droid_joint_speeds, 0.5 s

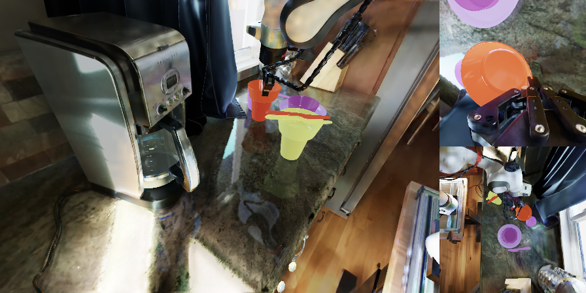R joints -2 8 -2 -122 -17 139 -28, 597 -78 134, 14 -21 -97, -55 79 -25, 2. Camera 267 534 420, 52 -60 -61, -75 -66 2

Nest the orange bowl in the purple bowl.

[0.00, -0.05, -0.01, 0.01, 0.02, -0.06, -0.03, 1.00]
